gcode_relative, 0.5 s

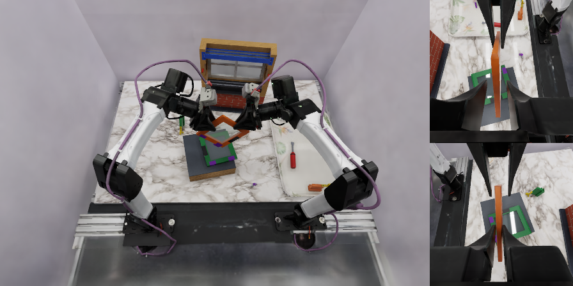R 285 -41 290, 3 94 -34, 100 -5 -6, 10. L 289 41 288, -6 -89 -45, -100 3 5, 34. Camera -167 47 949, 50 -1 -87, -2 -100 0

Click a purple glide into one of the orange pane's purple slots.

T1 G91 G1 X0.1 Y0.8 Z-0.5 A0.0 B0.0 C0.0 S0.0
T2 G91 G1 X-0.2 Y0.0 Z-0.4 A0.0 B0.0 C0.0 S0.0
